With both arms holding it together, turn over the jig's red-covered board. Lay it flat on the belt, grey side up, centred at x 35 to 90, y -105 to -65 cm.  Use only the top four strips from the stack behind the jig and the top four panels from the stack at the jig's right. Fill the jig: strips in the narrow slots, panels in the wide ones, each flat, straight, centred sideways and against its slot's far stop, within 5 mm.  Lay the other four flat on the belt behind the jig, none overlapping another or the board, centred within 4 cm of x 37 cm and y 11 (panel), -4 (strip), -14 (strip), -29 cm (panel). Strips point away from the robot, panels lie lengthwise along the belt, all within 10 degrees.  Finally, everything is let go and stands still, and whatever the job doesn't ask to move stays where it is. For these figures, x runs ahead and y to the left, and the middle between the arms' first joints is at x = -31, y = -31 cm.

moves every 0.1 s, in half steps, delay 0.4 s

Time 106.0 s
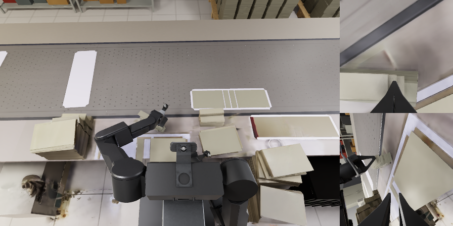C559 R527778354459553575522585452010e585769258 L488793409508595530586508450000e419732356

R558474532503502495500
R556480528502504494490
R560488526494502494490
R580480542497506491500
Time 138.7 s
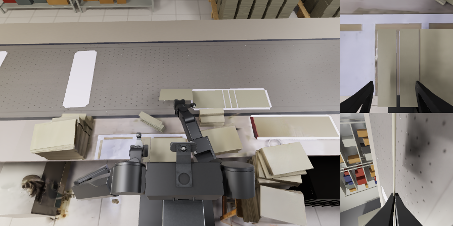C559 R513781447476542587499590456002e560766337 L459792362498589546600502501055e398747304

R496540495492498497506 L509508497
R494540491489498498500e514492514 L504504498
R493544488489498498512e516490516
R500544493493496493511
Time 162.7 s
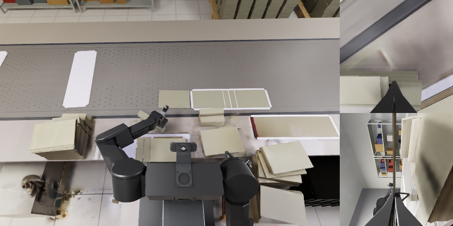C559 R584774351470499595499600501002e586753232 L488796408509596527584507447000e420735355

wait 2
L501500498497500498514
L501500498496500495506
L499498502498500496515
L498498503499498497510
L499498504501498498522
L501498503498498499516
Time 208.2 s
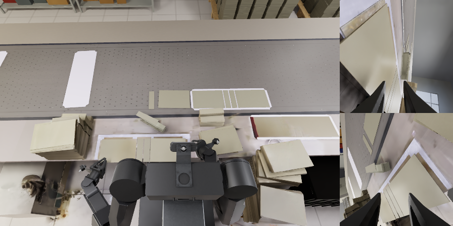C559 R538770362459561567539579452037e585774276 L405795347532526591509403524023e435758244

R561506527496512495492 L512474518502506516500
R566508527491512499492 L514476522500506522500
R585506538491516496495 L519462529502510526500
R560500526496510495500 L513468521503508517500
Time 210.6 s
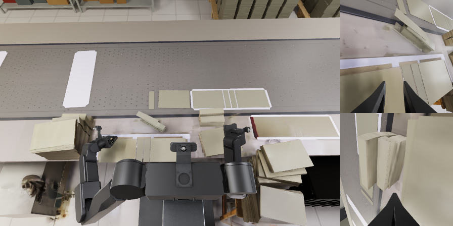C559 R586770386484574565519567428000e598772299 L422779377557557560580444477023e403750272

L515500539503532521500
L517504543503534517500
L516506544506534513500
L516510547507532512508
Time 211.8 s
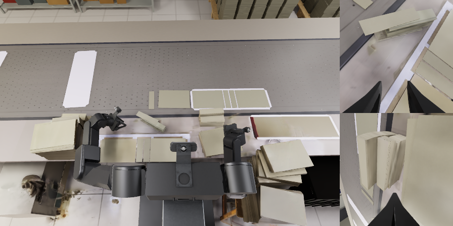C559 R586770386483574565518567428000e597772299 L433779400563574523554479418034e396741316

L539512550505534503500
L544508553506532502506e511390606
L526500547508540510500e520376607
L510498550512542515506e542376610
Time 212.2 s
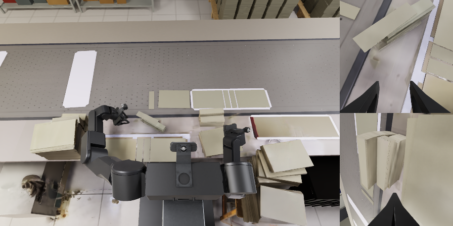C559 R586770386483574565518567428000e596773299 L437782408561579509530488406041e402736335

L522498546509542511500e563396603
L524508526504532512500
L535512519501524510500
L529514517501520503500
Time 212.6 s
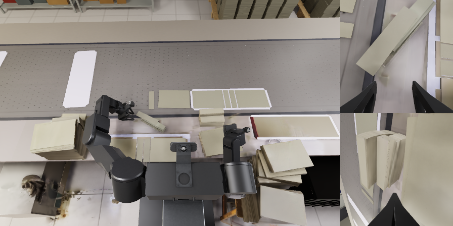C559 R585770386482574565518567428000e596773299 L443785417561579500510493401048e407722352

L517512521502520508500
L524498526504516505500
L522500517502512504500
L518504512502510504506
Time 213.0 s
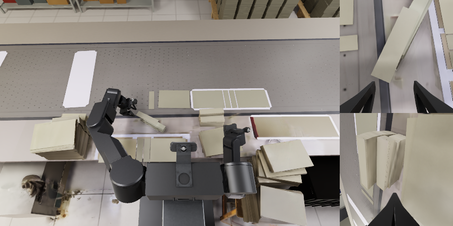C559 R586770386483574565518567428000e596773299 L446785422557582492490497401050e416708365

L519504515502512504506
L524500518503514502500
L527500521504514505500
L524498514503510502500
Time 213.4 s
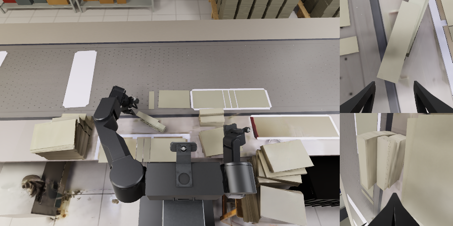C559 R586770386483574565518567428000e596773299 L447786425553584489481498402052e424705371

L518498509
L513498506
L513498506
L517498504
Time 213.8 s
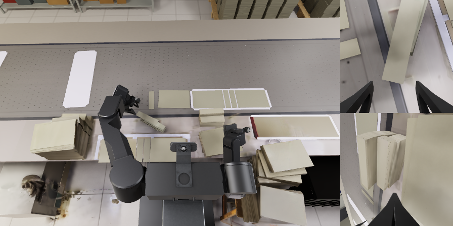C559 R586770386483574565518567428000e596773299 L448787427550585486474500403056e429705374

L517498504
L518496505
L514498504
L506498502
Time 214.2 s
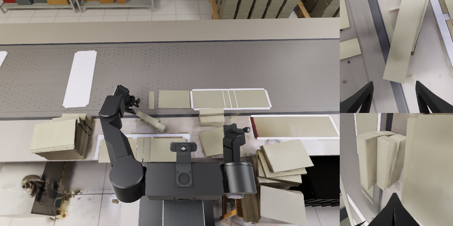C559 R586770386483574565518567428000e596773299 L448787428550585487474500403056e430705374

hold
L496500499
L496500499
L496500499
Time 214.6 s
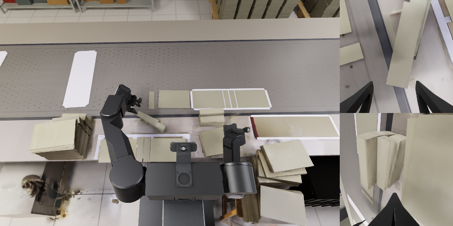C559 R586770386483574565518567428000e596773299 L450787428550585486473500404056e431705375

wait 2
R500518493502494501500 L494508501501506506500
R500536486502488501500 L490514501503512509500
R497568469497486505500 L488522499506516516500
R495588461494484506500 L497524501507522519500
R500580464494488506500 L504524498504522515500
R502572472495492504500 L507532497503520514500
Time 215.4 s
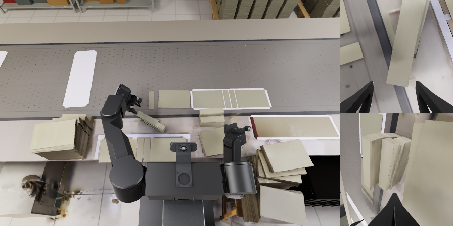C559 R587770387482572567522569431000e595773297 L449787429548587486470501405056e432705375

R498564482497494505500 L507538497503520514500
R496552485494500506500 L513544492500512507500
R494538487495502504500 L514550486
R492518490 L515540481
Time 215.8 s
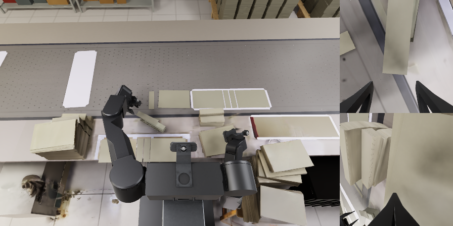C559 R587782383474572565530570435000e589775286 L445791430536592485459501409056e434705375

R488514485 L522524481
R476510474 L526510486
R465508467 L527504489499502494500
R454504457 L506506492499498497492
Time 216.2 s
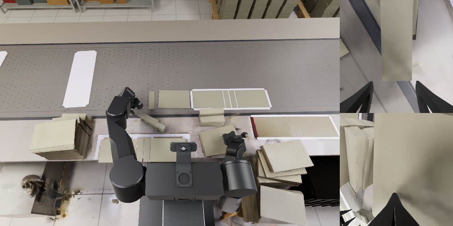C559 R587789382473572564531569435000e586775282 L446797429530594485453501412056e437708376

R447504453 L501504491498498496492
R453502459 L498506492498498496488
R460498466 L498506492498498499493
R474492478 L498506492498498499491
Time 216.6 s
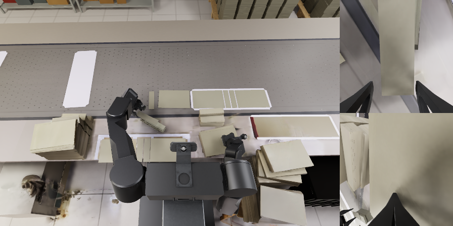C559 R586790380474572564530569434000e584775280 L450798428528595484452500412056e438709376

R481488485 L500506493498500496495
R485472483503500502514 L501506496498500499491
R490458476509500504506 L497504498499498502492
R491450456517504507516 L500502500500500500490
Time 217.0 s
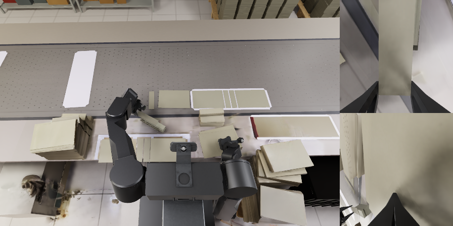C559 R580790374474572564529569434000e580775274 L450798428529595485452500412040e437709376

R495452436523508508510
R496464437519508508509
R514468440514508507515 L500498500
R529462442519508508514e481466420 L500492500
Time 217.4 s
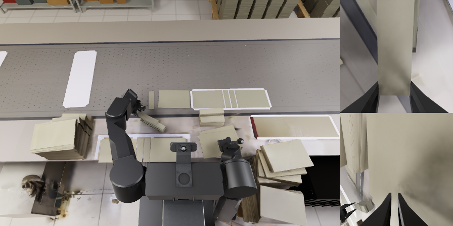C559 R578786371472571565528571435009e579774271 L450799427530594484452500412037e436709375

R531466446517510504508e487466426 L502492501
R532482442509508501514 L502476501
R529476457511506502514 L501466503
R528478461508506503508 L500458507
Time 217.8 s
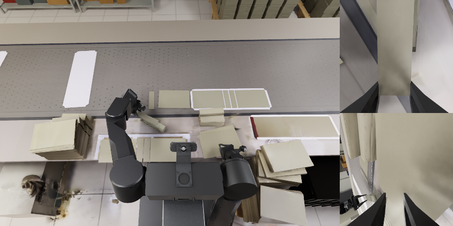C559 R579779361470559575521581445026e571771257 L450799427530594484452500412037e436709375

R520482463508504503500e501472455 L503458514
R515484471506504502500e508474460 L507464512
R512492472503502499507 L507472507
R512486482506500499507 L504476508
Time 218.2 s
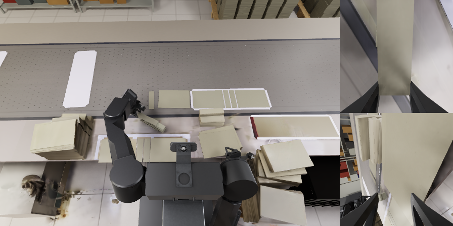C559 R585776354473553580517585450043e568766247 L449798425529594482453498412037e434709375

R512490482503500499505 L502476508
R511492481e518480473 L501474510
R509492482502500501500e520478470 L503474509
R509492482501500498500 L502474511
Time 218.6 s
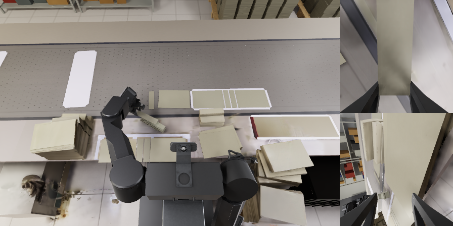C559 R589774348474548583514587454048e568762240 L449793426529594483452499412037e432706375

R507492486 L503478509
R504494491 L502482508
R500496493e511488488 L502484508
R499496494e511490488 L502484508
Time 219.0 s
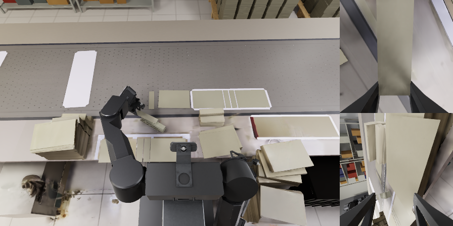C559 R591773346474547584513588455050e569760237 L449792426529594483452499412037e431705374

R497496493 L502484508
R498496496 L502484508
R497496498 L500488507
L501494503
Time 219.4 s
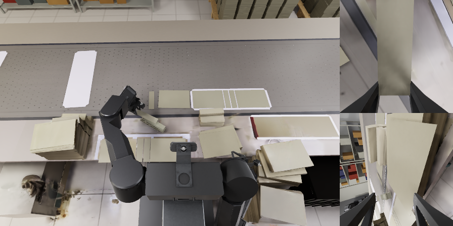C559 R592772345475546585513589455050e570759236 L449791426529594483452499412037e431704374

hold
hold
hold
hold
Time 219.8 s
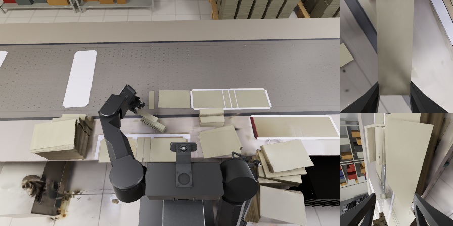C559 R592773344475547585513588455050e571758235 L449789427530594484452500412037e430703374

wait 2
R497506501509498504500 L501500503499494502490
R496512502517498504500 L501498503499488502490
R499546497521502512500 L503498509500476500490
R496568495525502520500e471494493 L505498511500466500490
R500582493523504523500e487498498 L502502511499462502490
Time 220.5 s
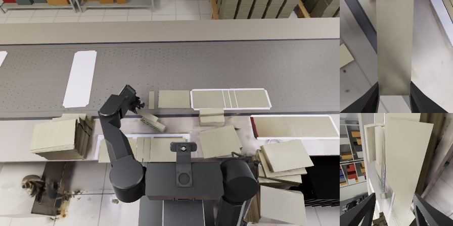C559 R592773344475547585513588455050e571758235 L450789427530594484452500412037e430703374

R496584492522498522500 L506508506497462498490
R495580497521498519500 L506510506497460498490
R496578502522500517500 L510508507497460498490
R494570508514502514500e514520529 L514506507498460496490
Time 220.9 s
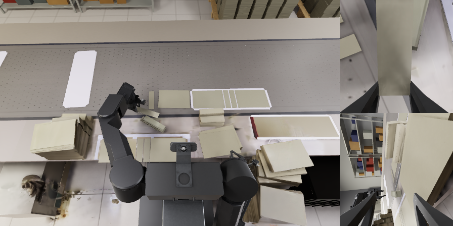C559 R590772347469522593512597481050e567758235 L450787430530595490469500405037e428704373

R496572507501504513500e521512519 L517506507498460496490
R492550509497498508500 L524508507497460493490e491564470
R500530517 L530512506497462491490e500562471
R495514533 L506516502495464504490
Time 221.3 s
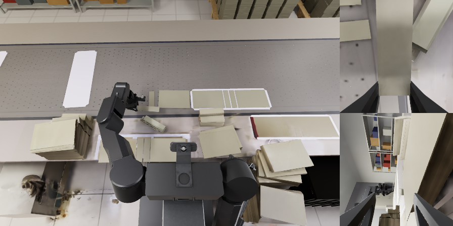C559 R589780346465502594506600500050e567759237 L448786431530595497493499400037e425709371

R493510543e524516526 L518510502497462493490
R493510539e530510520 L519512503498466499490
R494512527 L529504507499466497490
R497512515 L533504508501468498490
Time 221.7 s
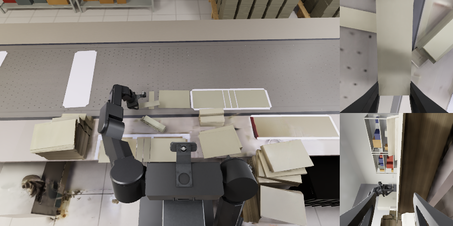C559 R588789347466499594500600501050e570761239 L449785434528596505521499402037e422721365

R496512509 L533508508500468500490e512536482
R498514506497500501460 L532514507498468499490e513530485
R499514504497500501460e515500503 L525520505498470503490
R499514504497500501464e519498501 L525526505497468501490
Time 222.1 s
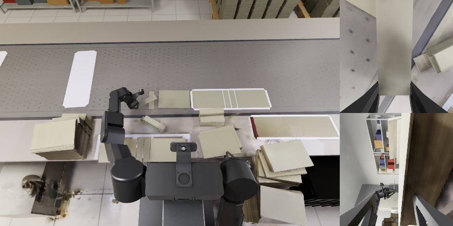C559 R587788354466498594499600502050e574763242 L447785436525596513553498415037e422733357

R499510502498498499484 L531528504497468501490
R501504498 L530526506497466501490
L527524506499466502490
R502496501 L527524506497466501490
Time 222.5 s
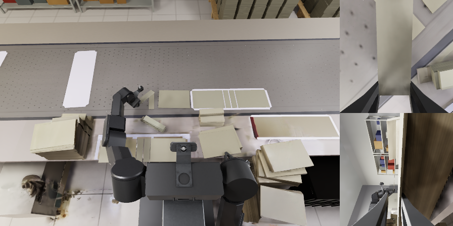C559 R587789355466498594499600501009e574763243 L447785439520596520575498433037e423738354

R500492500 L528526505497466501490e528516502
R496468502e514488486 L530526506497466501490e528514505
R492446504e516484480 L527526503496470502490
R481420504504496498499 L531530504497470501490
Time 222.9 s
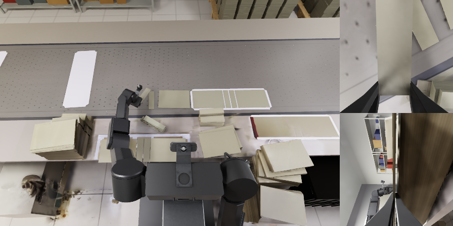C559 R587789355465499594499600501002e576763243 L448788442513596524589499454037e427743353

R478408507507498497499 L534534503496468499490
R481420507508498496499 L527550496494474501490
R483442503507496497499 L522562493494484501490
R490468501 L518568488493492500490
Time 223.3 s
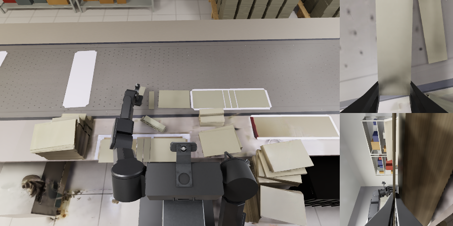C559 R587787355467502594498600498002e577762241 L448790444505596526599500483037e431745354

R494482498 L517572482493498500490
R494486498 L516560484493500500490
R496486499 L517548485493502500490
R496486499 L521532487496502499514
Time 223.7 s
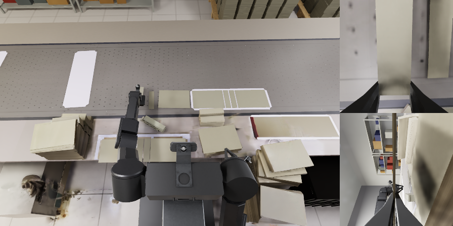C559 R585776357466501594499600499002e577760239 L450796446500596527600500499037e437746355

R496486499 L521520490
R497488498e513492494 L522516493497502501514
R498494499e513494494 L522516493497502501505
L522516493
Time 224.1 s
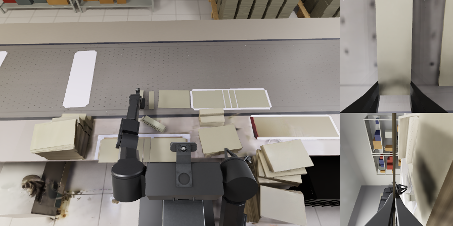C559 R585776357466501594499600499002e577760239 L449803445500597526600500501037e438746355

L520514492
L506512492
L498506496
hold
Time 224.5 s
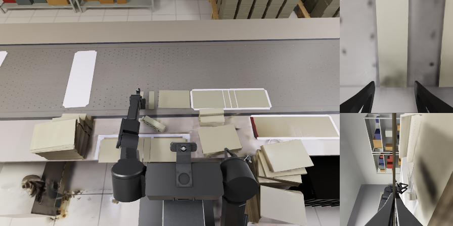C559 R584775356465500594500600500002e579759238 L449804445499597526600500501052e438746355

hold
L497486501
L499474502
L498448506
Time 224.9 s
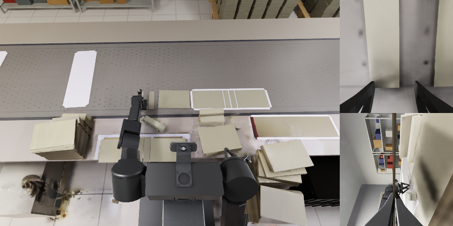C559 R584775356466500594500600500002e579759238 L452806444500597525600500500052e440747355

L498432511507502500500
L494444513509502501500
L484454509514500500500
L481460504519498501500
L482462502519498501500
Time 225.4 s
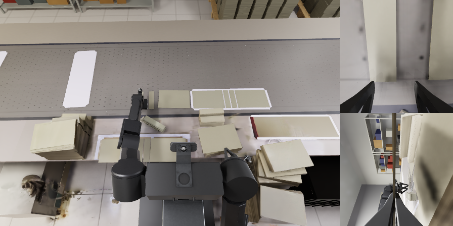C559 R584775356466500594500600500002e579759238 L453801443500597522600500500052e439748355

L485466504523498501500
L484466509526498501500
L484472502523500501500e475512473
L483478500518498502500e475506480
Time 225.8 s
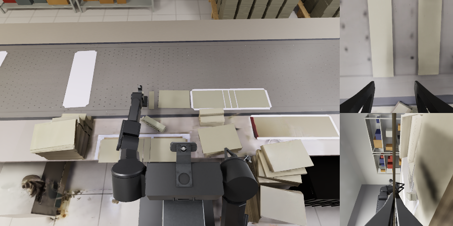C559 R584775356466500594500600500002e579759238 L454794444501595530600499499052e438749352

L484476502518500502500
L495476504521502502500
L497480501519502501500
L492486497512500501500
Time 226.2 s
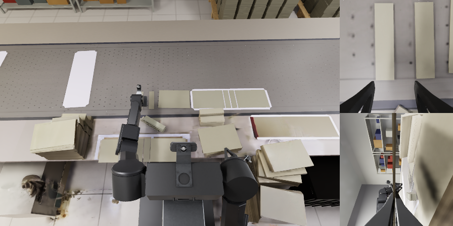C559 R584775356466500594500600500002e579759238 L453790445500590544600499501052e436753348

L487486498507500500500
L486486500
L486488500
L486492500
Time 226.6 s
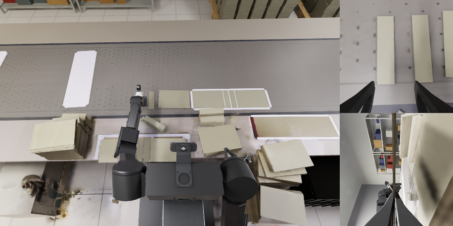C559 R584775356466500594500600500002e579759238 L454787446501585553600499500052e435754345

L487492498
L487492498
L488494499
L494498501
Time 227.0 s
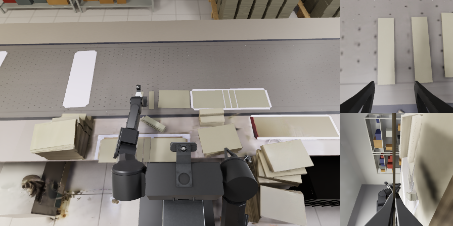C559 R584775356466500594500600500002e579759238 L454786446500584555600500500052e434755344

hold
hold
hold
R493496507 L498494492501498498500
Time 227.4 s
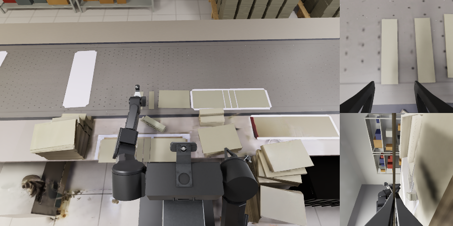C559 R584775356466500594500600500002e579759238 L452786446500583556600500500052e433755344

R486492517 L495488482503494495500
R468484537 L490476462506490487500
R458474556503502499499 L484470448507486483500
R462470546507502500499 L485470461508490488500
R457472543 L490464462511490488500
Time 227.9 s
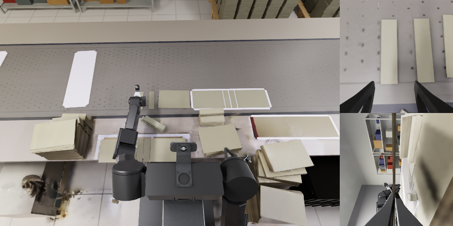C559 R584774357466500594500600500002e579759238 L452785446500583556600500500052e433755343

R453484545e484524535 L491458453511486483500
R443474556e486528546 L487458443512484482500
R433470546 L485462439511484481500
R428478536503502502499 L487456441512484479500
